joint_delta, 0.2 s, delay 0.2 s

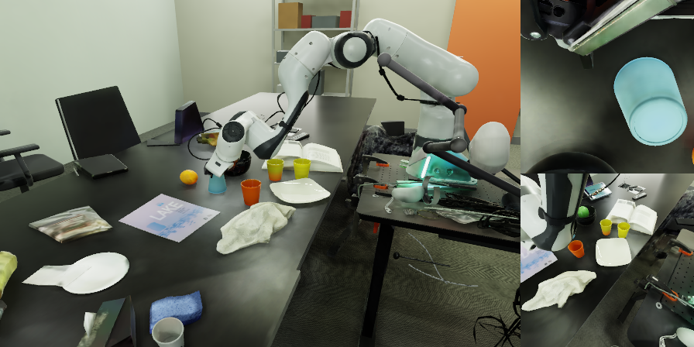R joints 19 62 7 -78 -72 127 -53, 728 184 95, 46 -55 -70, 79 61 4, 85. Camera 98 1264 614, 37 -85 -38, -92 -39 -1

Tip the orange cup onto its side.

R354452614447668561356499
